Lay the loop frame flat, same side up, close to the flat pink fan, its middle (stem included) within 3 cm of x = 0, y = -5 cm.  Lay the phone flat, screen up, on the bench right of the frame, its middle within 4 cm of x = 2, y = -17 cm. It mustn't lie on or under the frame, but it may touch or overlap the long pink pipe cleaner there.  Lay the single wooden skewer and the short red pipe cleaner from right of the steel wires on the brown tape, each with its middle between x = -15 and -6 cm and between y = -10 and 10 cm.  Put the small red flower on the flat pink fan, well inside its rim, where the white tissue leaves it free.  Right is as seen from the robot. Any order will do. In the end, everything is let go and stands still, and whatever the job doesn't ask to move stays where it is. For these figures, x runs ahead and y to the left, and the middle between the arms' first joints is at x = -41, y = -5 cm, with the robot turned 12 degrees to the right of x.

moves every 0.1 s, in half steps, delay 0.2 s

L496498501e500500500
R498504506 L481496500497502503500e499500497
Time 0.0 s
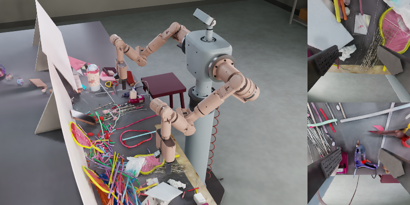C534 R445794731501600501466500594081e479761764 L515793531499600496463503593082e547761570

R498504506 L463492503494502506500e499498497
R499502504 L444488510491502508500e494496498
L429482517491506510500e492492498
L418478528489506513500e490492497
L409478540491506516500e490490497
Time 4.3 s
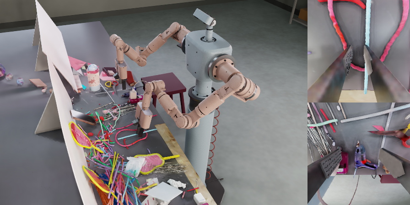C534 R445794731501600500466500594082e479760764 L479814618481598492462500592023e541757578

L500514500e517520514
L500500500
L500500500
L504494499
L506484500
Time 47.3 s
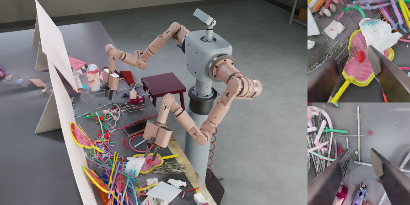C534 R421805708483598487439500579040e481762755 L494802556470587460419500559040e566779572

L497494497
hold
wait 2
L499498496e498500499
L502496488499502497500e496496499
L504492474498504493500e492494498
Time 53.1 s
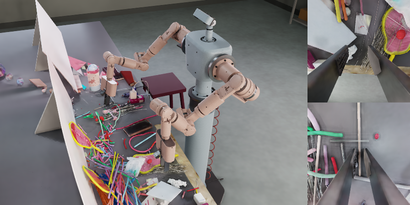C534 R417816704483598486438500579011e483764753 L515794530499600495463504593040e547761570

hold
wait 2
R493500508500488500500
R484500518500478500500
R480498523500478500500
R481498521500478500500
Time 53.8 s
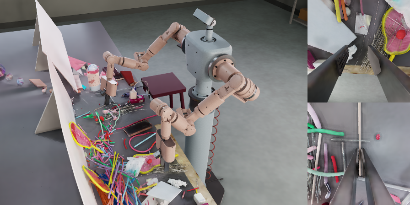C534 R417816704484598485435501576004e483764753 L515794530499600495463504593040e547761570

R481498521500476500500
R481498521500478500500
R489496513500490500500
R497492503
R500478500
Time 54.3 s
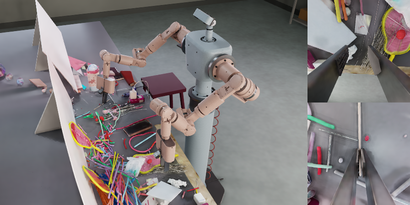C534 R412816710488598483419501559004e478759759 L515794530499600495463504593040e547761570

R500464500
R499436497
R498414499
R503400499
R511394497
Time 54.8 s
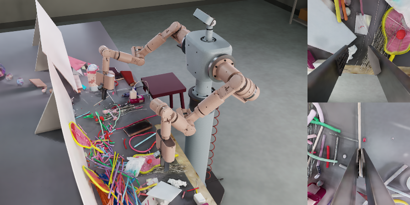C534 R412809710488598483419500558004e476756759 L515794530499600495463504593040e547761570

R518400491
R519410487
R509450492
R501484496
hold
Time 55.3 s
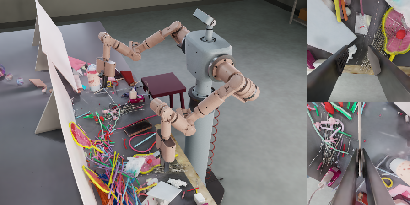C534 R416782710488598483419500558004e469746756 L515794530499600495463504593040e547761570

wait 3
R504504489500496500500e499500496
R513512458500490500500e504502482
R531520415498482499500e505502464
R554528377496474499500e510504449
R578534346496466499500e514504435
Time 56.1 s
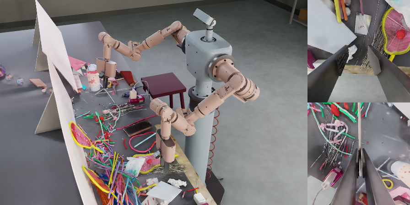C534 R418783703489598482416500554004e469745753 L515794530499600495463504593040e547761570

R604538325496460499500e518502424
R630538315494456498500e524498417
R656538314494452498500e528496412
R673538326496452499500e533490410
R686536343496454499500e537488411
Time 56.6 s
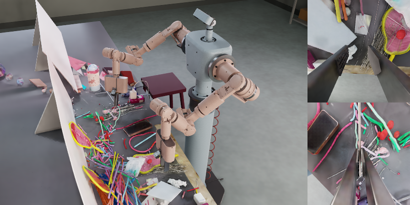C534 R440791666496597476404503528004e473746738 L515794530499600495463504593040e547761570

R691536368497456501500e539486418
R688536392497458501500e539482422
R675534417499462502500e539480429
R658532439499466504500e539480437
R634528454499470504500e536482446
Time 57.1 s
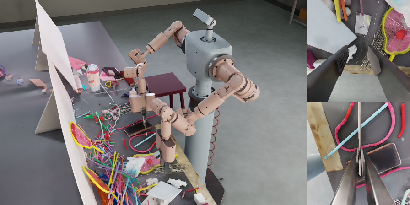C534 R492803626507596474401503484004e483742715 L515794530499600495463504593040e547761570

R604524470501478504500e530482457
R575518482501484504500e523486467
R543510491499490502500e512492483
R516502497e504498493
hold
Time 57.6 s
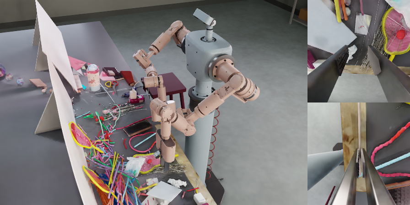C534 R519809617510597476406500465004e491738704 L515794530499600495463504593040e547761570

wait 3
R500510500
R500520500
R500524500
R502524501
R502518501
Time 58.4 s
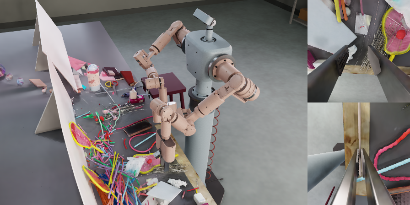C534 R521811616510596476407501464004e492739703 L515794530499600495463504593040e547761570

R500514500
R500506500500500500509
R500502500500500500509
hold
hold
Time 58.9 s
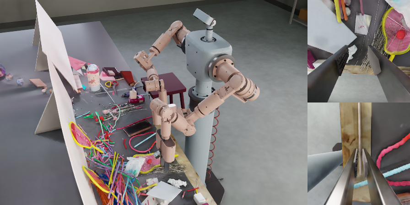C534 R521815616510596476407501464010e492741704 L515794530499600495463504593040e547761570

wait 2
R500488500
R499474502
R490448505500500500523
R480430510500500500523
R465416518500500500507
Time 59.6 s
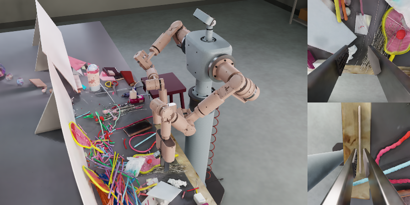C534 R521812617510597476407500463020e491739704 L515794530499600495463504593040e547761570

R457408524
R449404530
R445404535
R464444520
R488484505
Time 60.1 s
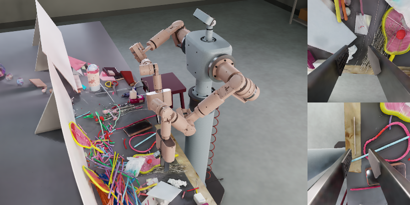C534 R511789623510597476407501463035e483729707 L515794530499600495463504593040e547761570

hold
hold
R491500503498504499500e498508508
R463502509495516494500e489528528
R423508524493534489500e483554553
R382518548492550487500e481578580
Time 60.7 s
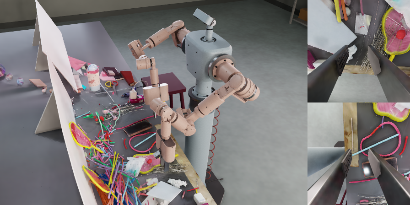C534 R507784625510596474406501466035e480728711 L515794530499600495463504593040e547761570

R344536583494562487500e484594604
R316554622497574489500e492598623
R306570667502582492500e503596635
R313578705509582499500e516586641
R335576729514576502500e522568635
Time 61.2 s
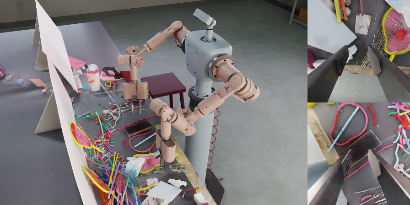C534 R469791645502594465402510519035e476747734 L515794530499600495463504593040e547761570

R371562721515566505500e525550619
R409544687515552507500e523534593
R452526619511530506500e515518557
R483510547504512501500e505506523
R497502510
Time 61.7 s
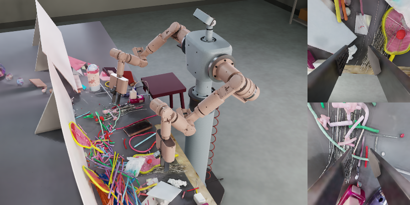C534 R435806693483596479428502569035e481761762 L515794530499600495463504593040e547761570

hold
hold
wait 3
R505504504503502499480
R512508508503504497480
R512510508503502497491
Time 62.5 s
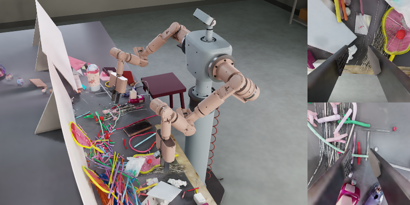C534 R433807699481596482431500573035e482762765 L515794530499600495463504593040e547761570

R512510510504502495500
R513510511504504495500
R513510511503504497500
R512512508503502497500
R510512507503502497500
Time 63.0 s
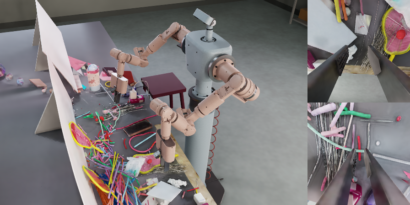C534 R436809701484598485434501575016e482763765 L515794530499600495463504593040e547761570

R508510507503502497500e497494510
R507506504e495492509
R503506505
R499510502
R500512500
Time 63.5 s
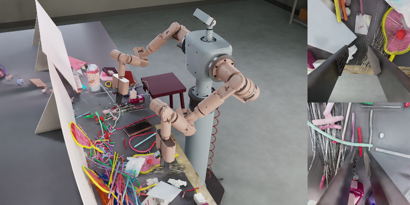C534 R439812703487598488435501576016e482763766 L515794530499600495463504593040e547761570

R502508501
R502508501
R499508502
R500508500
R500506500
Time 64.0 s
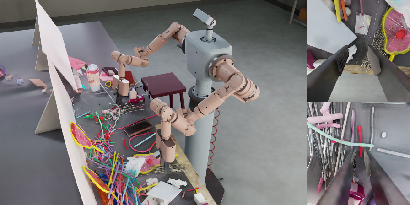C534 R439814703487598487436501576016e483764766 L515794530499600495463504593040e547761570

R500506500
R500506500
R499504502e494492506
R499504502e493492508
R499504502
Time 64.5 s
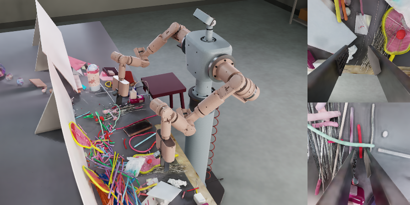C534 R439816703487598488436501576016e484764767 L515794530499600495463504593040e547761570

R500506500
R500506500
R500504500
R500504500
R500506500
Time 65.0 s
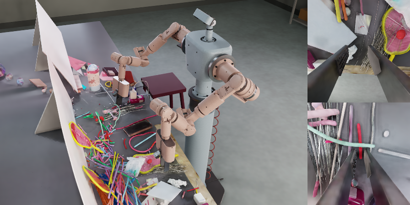C534 R439817703487598488435501576016e483764768 L515794530499600495463504593039e547761570

R500500500
hold
hold
R502500501
R502498501
hold
R499500502500500500490
R499500502500500500490
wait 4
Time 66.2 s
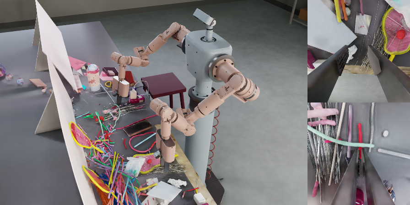C534 R439817703487598488435501576003e483764768 L515794530499600495463504593039e547761570

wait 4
R510498507500494500500
R518498516500490500500
R512500514503494499500
R509500518503484499500
R512500523500474500500
R508500521500478500500
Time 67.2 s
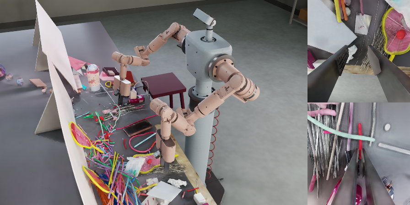C534 R441817706488598487431501572003e484764772 L515794530499600495463504593039e547761570

R505500525500476500500
R504500528500470500500e494478546
R502500521500480500500e493480536
R498500518500478500500
R498500520500468500500
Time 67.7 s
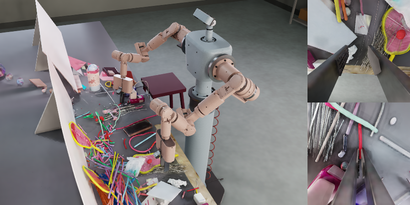C534 R444817712491598485415501553003e483761780 L515794530499600495463504593039e547761570

R497488516500476500500
R497476510500486500500
R497444501500484500500
R496418499500482500500
R493400489499482502500
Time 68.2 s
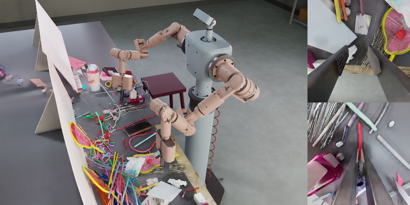C534 R444813715495598483406501533003e481756785 L515794530499600495463504593039e547761570

R490394484499482502500
R491410482499482502500e460444479
R496430480499482502500e469452480
R497460489499490502500
R497486495
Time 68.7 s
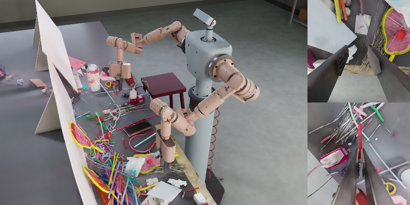C534 R443790712497598482401500517003e472744781 L515794530499600495463504593039e547761570

hold
hold
R505504485501498498500e499502489
R522516450497494495500e496506467
R547526406494490492500e495512442
R574536366495484490500e496512413
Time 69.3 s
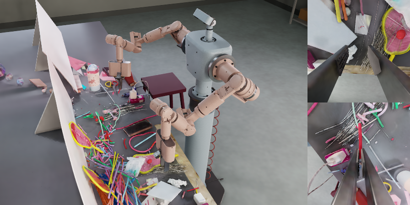C534 R444787709499598482401501512003e470742776 L515794530499600495463504593039e547761570

R602542337495478490500e498510388
R627542324497474491500e505506372
R649540323498472493500e513498359
R662538333499470497500e523490354
R668534348499468502500e533482355
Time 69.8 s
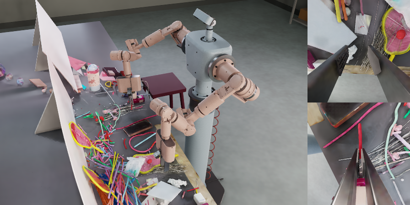C534 R469798672511597480401510496003e471744752 L515794530499600495463504593039e547761570

R660532373502470507500e542474362
R651530395501472511500e546468374
R629526417500476513500e547468393
R604518437498480512500e544470413
R573514456499484510500e536476438
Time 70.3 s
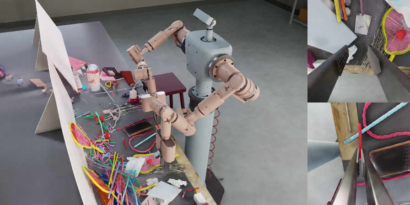C534 R505807640512598483404508475003e478739720 L515794530499600495463504593039e547761570

R542508473500490506500e524486464
R518502489e509494484
R505500497
hold
hold
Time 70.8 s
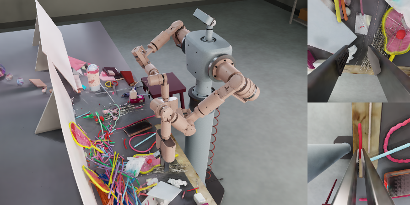C534 R522810630507599484407501464003e486734706 L515794530499600495463504593039e547761570

hold
R500508500
R498520499
R500524500
R502524501
R502518501
R499512502
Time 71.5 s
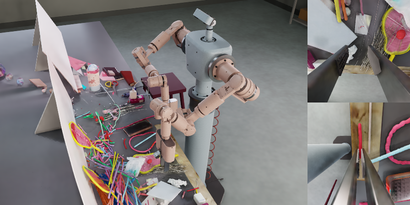C534 R522814630507599484407501464003e487736707 L515794530499600495463504593039e547761570

R500506500500500500509
R500502500500500500509e503510503
Re503510503
hold
hold
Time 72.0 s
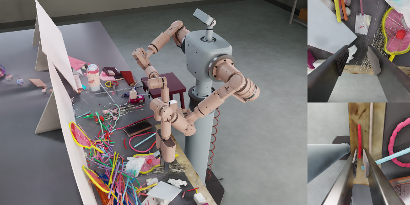C534 R522816630506598484407500464011e487738707 L515794530499600495463504593039e547761570

hold
R500488500
R500474500
R493450502500500500524
R487430502500500500524
R472416508497500501507
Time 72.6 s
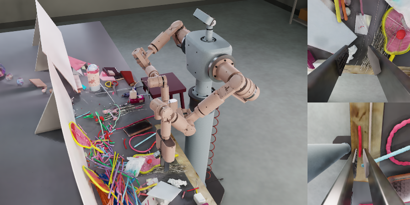C534 R522812630507599484407500464020e486736707 L515794530499600495463504593039e547761570

R462408513
R448404519
R441404519
R463442511
R487484502
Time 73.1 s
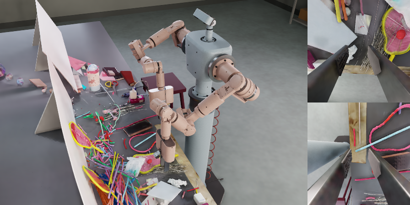C534 R513790634507598483407500464035e480725709 L515794530499600495463504593039e547761570

hold
hold
hold
hold
hold
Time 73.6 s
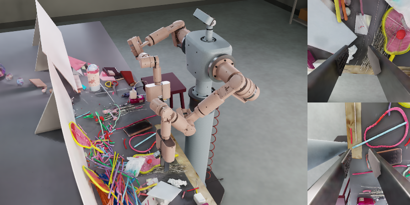C534 R510785635506598483407500464035e477721711 L515794530499600495463504593039e547761570

hold
hold
hold
hold
hold
